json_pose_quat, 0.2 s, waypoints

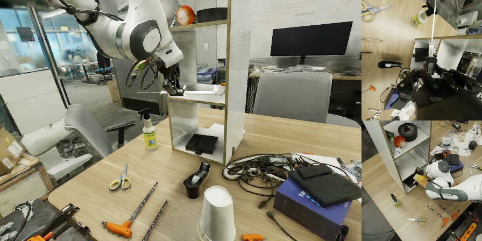R 686 90 379, 47 12 -87, 83 25 49, 30. Camera 118 -332 563, 74 54 -41, 56 -83 -7
{"arm": {"position": [0.686, 0.090, 0.379], "rotation": [0.161, 0.578, 0.776, 0.195], "gripper": 0.030}}

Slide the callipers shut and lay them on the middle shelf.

{"arm": {"position": [0.726, 0.096, 0.369], "rotation": [0.150, 0.599, 0.763, 0.191], "gripper": 0.000}}
